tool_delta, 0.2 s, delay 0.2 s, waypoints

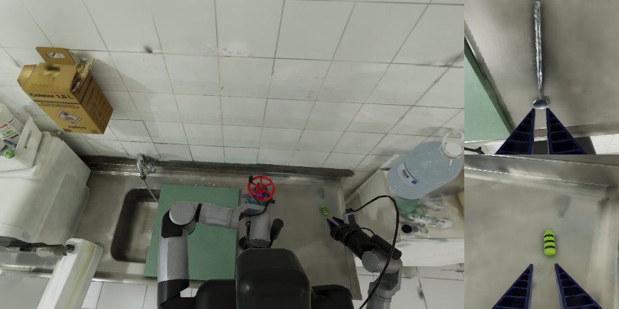R 423 1121 287, -29 61 74, 95 10 29, 28. L 70 1124 140, -4 99 -17, 98 1 -18, 16. Camera 1170, -1 88 48, 100 1 0

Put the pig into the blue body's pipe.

R497504509497498495501 L500500500500500501499
